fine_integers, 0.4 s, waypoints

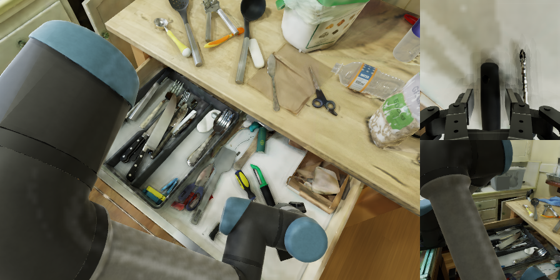R 488 -484 -167, 33 23 -91, -82 55 -16, 34. Camera 232 -451 612, 35 29 -89, 64 -76 1
48767,-48376,-16652,-13248,23840,539,3415

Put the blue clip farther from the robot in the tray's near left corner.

46236,-48632,-7348,-13246,23839,545,3397
